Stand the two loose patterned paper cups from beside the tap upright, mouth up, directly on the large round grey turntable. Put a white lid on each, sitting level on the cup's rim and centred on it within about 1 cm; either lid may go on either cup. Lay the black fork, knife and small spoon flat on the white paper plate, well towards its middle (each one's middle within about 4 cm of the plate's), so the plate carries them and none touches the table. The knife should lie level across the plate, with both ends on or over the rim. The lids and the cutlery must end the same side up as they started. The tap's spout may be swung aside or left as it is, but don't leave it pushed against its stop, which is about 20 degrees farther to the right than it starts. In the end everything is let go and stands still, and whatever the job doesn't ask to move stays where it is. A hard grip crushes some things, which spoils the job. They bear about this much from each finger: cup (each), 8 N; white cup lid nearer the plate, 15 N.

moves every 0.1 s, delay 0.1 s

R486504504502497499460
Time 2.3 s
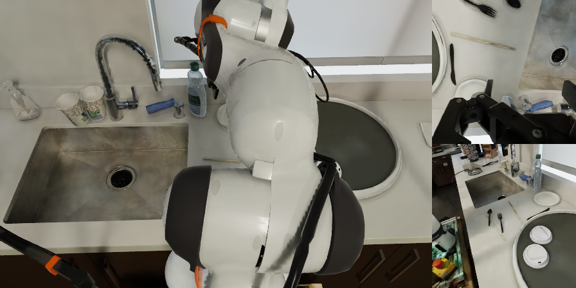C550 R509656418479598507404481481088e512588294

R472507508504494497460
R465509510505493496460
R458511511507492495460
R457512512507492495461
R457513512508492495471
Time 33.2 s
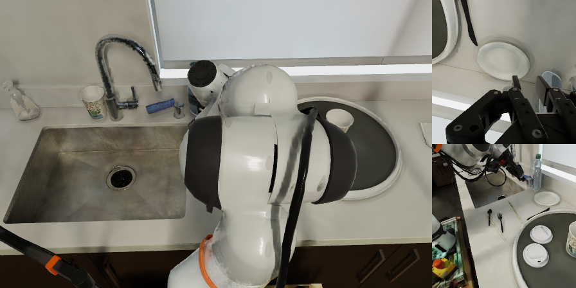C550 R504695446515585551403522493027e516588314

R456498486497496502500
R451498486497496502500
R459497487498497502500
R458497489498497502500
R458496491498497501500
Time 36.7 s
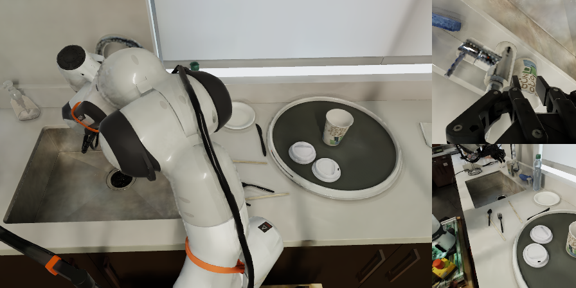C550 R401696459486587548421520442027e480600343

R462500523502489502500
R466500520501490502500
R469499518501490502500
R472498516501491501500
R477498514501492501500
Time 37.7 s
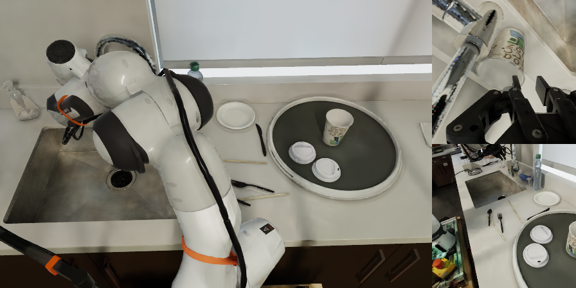C550 R385697467478585548430520432027e473608353

R487498506500495500500
R490498505499495500500
R493498504499496500500
R495498503499497500500
R496498502499497500500
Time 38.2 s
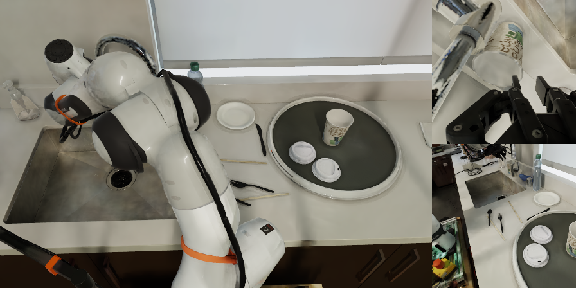C550 R382697468477585548431521431027e472610354

R496498501499497500500
R496498501
R498498501
hold
hold
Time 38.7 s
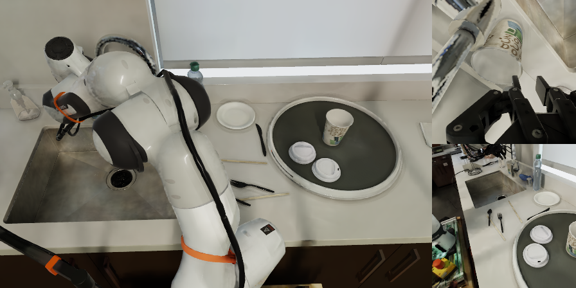C550 R381696469476585547433520429027e472611355

hold
hold
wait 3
R497512508500504500500
R493525516500508500500
R491529519500510500500
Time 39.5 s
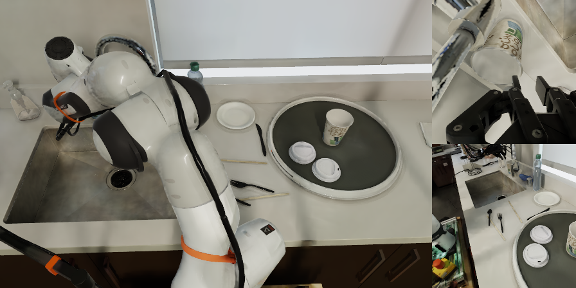C550 R381697469476585546433520429027e471612355

R489535524501509500500
R488536525502506500500
R490528523502504500500
R492519520503503500500
R494508515503503501500
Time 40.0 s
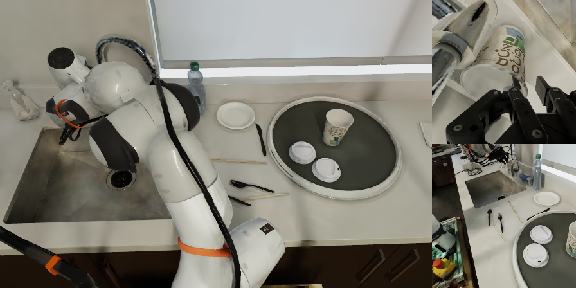C550 R379710475479586546429519432027e466620361

R495501511503503501500
R497497508503503501479
R498496506503503501479
R499497504503503501482
R500497504502503500492
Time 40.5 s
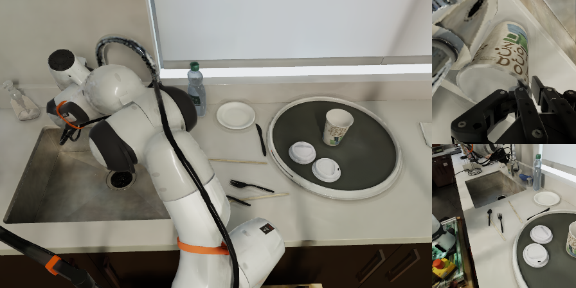C550 R377712477479586546428519433011e464624362

R499498503502502500500
R499499502
hold
hold
hold
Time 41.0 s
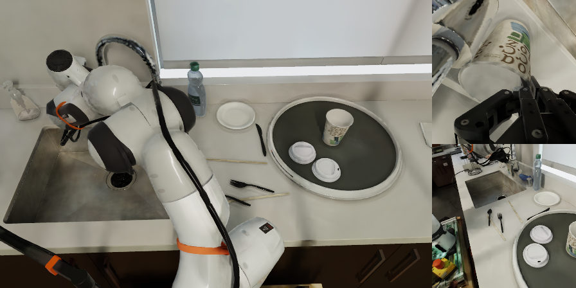C550 R377711478480585548427520435007e464624362

hold
hold
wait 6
R501500501502500498500
R501500501504500496500
R501500501506500494500
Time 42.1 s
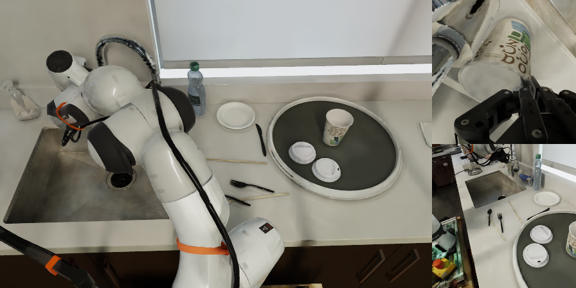C550 R377711478481585549427521435007e463624362

R501500500507500493500
R501500500507500493500
R502500501506501493500
R502499501506501493500
R503499501505501494500
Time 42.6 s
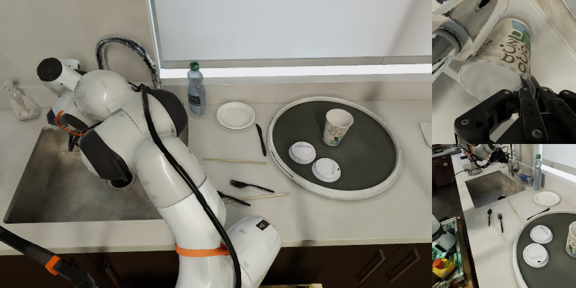C550 R377711478487582556430533436007e460624359

R502497500504501495500
R502496500503501496500
R501492498502502497500
R500488497501502498500
R497481494499502499500
